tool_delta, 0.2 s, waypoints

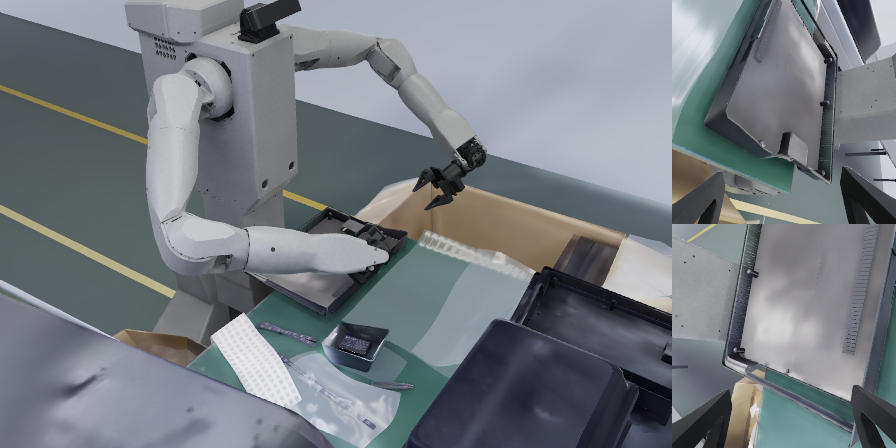R 18 1147 1498, -35 61 71, 69 68 -25, 72. L 262 1175 1855, -77 43 -48, -55 -82 17, 70. Camera 1309, 0 56 83, 100 0 0

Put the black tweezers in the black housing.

R494510503496499502501 L503507505497501503501
